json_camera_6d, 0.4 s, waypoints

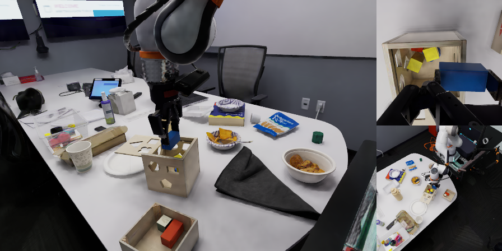R -49 32 602, 10 89 44, -40 44 -81, 59. Camera 483, -8 -90 -42
{"arm": {"position": [-0.049, 0.032, 0.602], "rotation": [0.912, 0.096, -0.398, -0.398, 0.439, -0.805], "gripper": 0.059}}

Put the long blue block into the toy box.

{"arm": {"position": [-0.067, 0.022, 0.651], "rotation": [0.926, 0.081, -0.368, -0.367, 0.417, -0.832], "gripper": 0.019}}
